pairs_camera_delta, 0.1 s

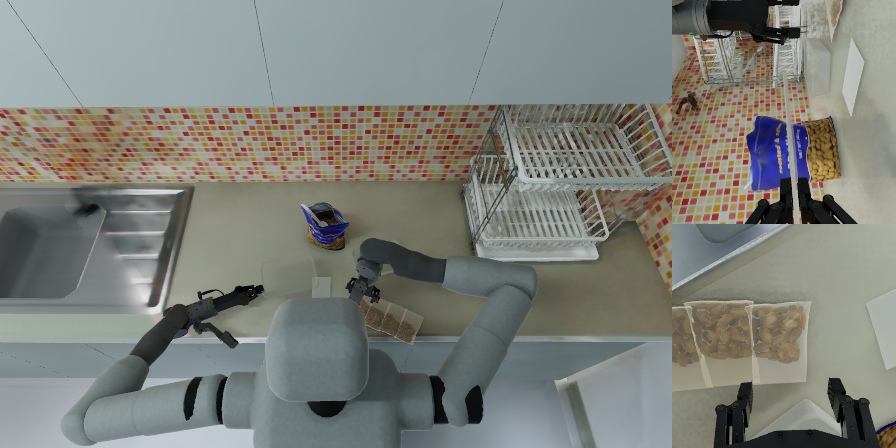R 77 211 1177, -5 49 87, -91 -39 17, 62. L -221 192 1170, 93 -33 19, 1 54 84, 5. Camera 1184, -1 -54 -84

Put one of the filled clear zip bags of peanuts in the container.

R: position x=-22 y=+17 z=-1 rotation rx=-1.4 ry=+3.2 rz=-2.5 grip=+1 | L: position x=-1 y=-1 z=+0 rotation rx=+0.1 ry=+0.0 rz=-0.1 grip=-5
